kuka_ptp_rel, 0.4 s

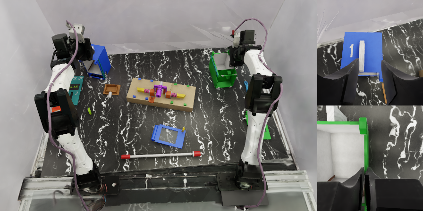R joints -7 136 119 -35 -7 -8, 582 -357 89, 62 5 -78, 8 -100 0, 4. L joints 11 115 95 -3 24 9, 584 356 220, 90 -23 -36, -25 -97 0, 36. Camera -184 18 967, 51 1 -86, -2 -100 -3

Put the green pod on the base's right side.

R: GRIP(0.0)
L: PTP_REL {A1 0.92, A2 2.10, A3 1.58, A4 0.35, A5 1.04, A6 0.42}
L: GRIP(35.9)
